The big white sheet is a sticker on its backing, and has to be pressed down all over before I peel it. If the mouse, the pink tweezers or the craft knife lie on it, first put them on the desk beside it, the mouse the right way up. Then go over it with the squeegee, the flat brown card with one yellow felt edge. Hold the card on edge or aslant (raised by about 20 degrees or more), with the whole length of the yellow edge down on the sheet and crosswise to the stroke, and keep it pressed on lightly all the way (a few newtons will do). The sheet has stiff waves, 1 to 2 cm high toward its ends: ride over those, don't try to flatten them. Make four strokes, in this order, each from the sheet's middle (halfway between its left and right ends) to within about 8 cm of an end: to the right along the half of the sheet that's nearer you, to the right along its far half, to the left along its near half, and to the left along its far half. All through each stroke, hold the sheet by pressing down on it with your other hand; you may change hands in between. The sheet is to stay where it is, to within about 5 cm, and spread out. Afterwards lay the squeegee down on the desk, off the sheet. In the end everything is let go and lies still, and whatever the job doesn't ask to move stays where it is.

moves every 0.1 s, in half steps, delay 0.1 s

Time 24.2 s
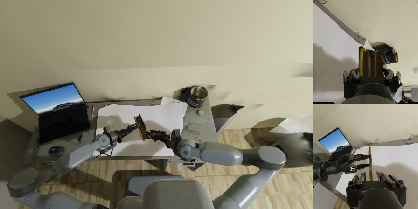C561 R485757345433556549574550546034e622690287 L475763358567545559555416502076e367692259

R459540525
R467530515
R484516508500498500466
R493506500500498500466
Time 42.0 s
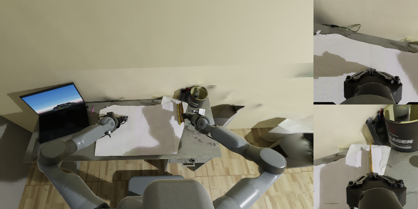C561 R550786389469577556594534505005e627695280 L445800390527576558594466501000e384691287

R513468494 L498504497
R496460500 L498464497
R488454500 L495424496
R487466501 L501432506
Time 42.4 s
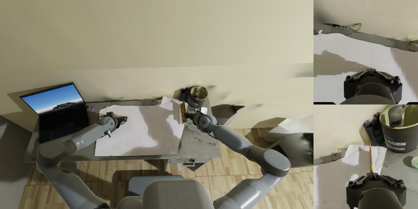C561 R551780388471578555594533504005e629693279 L444795388526578556594467502000e384689286

R490486503 L510466513
R496504500 L509496504
R496508498 L508496505
R500500500 L500500500500500500500
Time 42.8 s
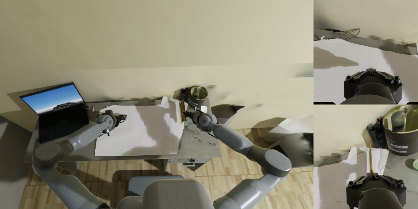C561 R550778389470577556594533504005e629692279 L444792389526578557594467502000e382687285

R500500500 L500500500
hold
L503494505
L503492505
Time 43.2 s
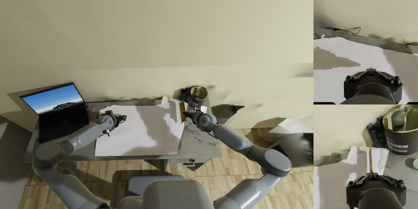C561 R550778388470577556594533504005e629692279 L444793388526578557594467502000e382687285

L503492505
L503492505
L503494505
L502494503
L501496502
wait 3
R486498492504490495496 L509490492504510502534
R472494482508480493496 L517482482506522506534
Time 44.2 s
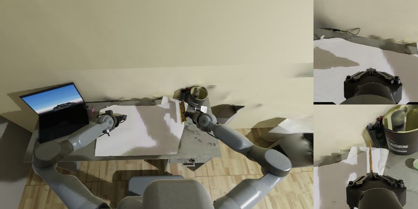C561 R550778389470577556594532506005e629692279 L445792388528577558594467498005e382686284

R444490462512458488496 L532468460510540513527
R428488450516444483496 L543456443516554518509
R418486442519438481496 L554446434519562519500
R414484440521436480496 L557446432519564519500
